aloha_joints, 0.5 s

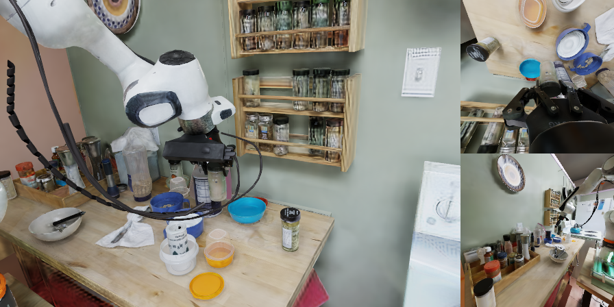R joints 23 -3 -37 -142 32 159 -58, 540 -134 187, 43 11 -90, -24 97 0, 50. Camera -81 -607 528, 77 53 -35, 54 -84 -7
[0.393, -0.049, -0.653, -2.472, 0.559, 2.781, -1.009, 0.59]

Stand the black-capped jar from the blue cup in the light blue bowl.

[0.343, 0.254, -0.635, -2.212, 0.854, 2.669, -1.237, 0.12]
